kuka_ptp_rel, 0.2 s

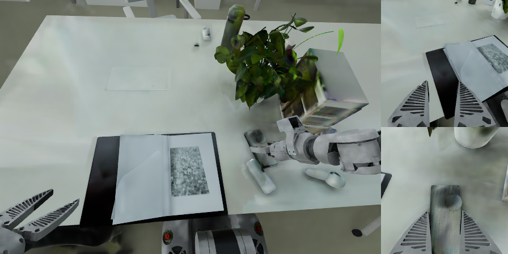R joints 9 -48 -95 -91 124 -43 -44, 614 -166 22, 37 8 -93, 21 -98 0, 72. L joints 120 66 -60 -113 -50 59 -37, 446 485 148, 58 -22 -78, -35 -94 0, 69. Camera 399 174 627, 46 -8 -88, -6 -100 6

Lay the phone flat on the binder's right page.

R: PTP_REL {A1 0.02, A2 -0.13, A3 0.00, A4 -0.01, A5 -0.08, A6 -0.07, A7 0.11}
R: GRIP(66.8)
L: GRIP(70.4)
